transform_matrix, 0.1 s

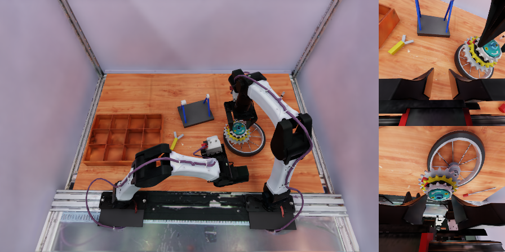R 293 -185 138, 0 2 -100, 12 -99 -2, 69. L 201 -73 86, 93 13 -35, 20 -96 20, 43. Camera -181 8 936, 51 3 -86, 2 -100 -2
right matrix: 0.992 0.124 0.000 0.293 0.124 -0.992 0.019 -0.185 0.002 -0.019 -1.000 0.138; gripper: 0.069
left matrix: 0.310 0.203 0.929 0.201 0.253 -0.959 0.125 -0.073 0.916 0.197 -0.349 0.086; gripper: 0.043

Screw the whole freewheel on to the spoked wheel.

right matrix: 0.948 0.316 -0.040 0.294 0.317 -0.948 0.009 -0.211 -0.035 -0.021 -0.999 0.143; gripper: 0.028
left matrix: 0.270 0.315 0.910 0.243 0.380 -0.903 0.199 -0.099 0.885 0.292 -0.364 0.085; gripper: 0.042
